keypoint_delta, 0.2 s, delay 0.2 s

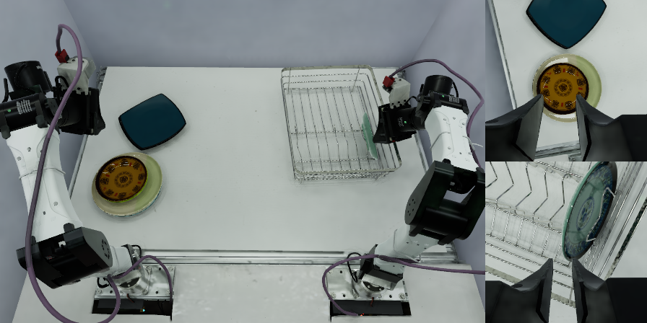R 383 799 530, -33 81 48, 91 15 38, 20. L -355 654 476, 14 72 68, 98 0 -19, 36. Camera 962, 0 87 49, 100 0 0

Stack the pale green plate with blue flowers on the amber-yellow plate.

R493518511497500496505502499 L500500500496500501505500499
